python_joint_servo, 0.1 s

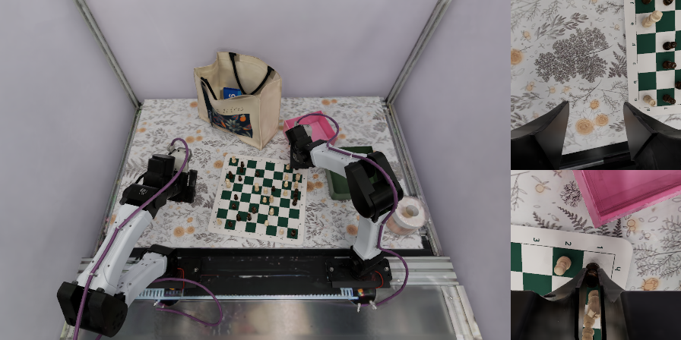R joints 27 109 68 -20 15 25, 389 -136 40, 55 0 -84, -3 -100 -1, 12. L joints -14 51 45 -45 0 0, 224 253 156, 62 -14 -77, -23 -97 0, 58. Camera -175 6 964, 50 2 -86, 0 -100 -2
right.servo_j([0.477, 1.900, 1.193, -0.346, 0.257, 0.444])
right.gripper.move(0.012)
left.servo_j([-0.239, 0.897, 0.790, -0.789, -0.007, -0.006])
left.gripper.move(0.058)

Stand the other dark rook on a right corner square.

right.servo_j([0.478, 1.902, 1.193, -0.345, 0.273, 0.442])
right.gripper.move(0.000)
left.gripper.move(0.059)
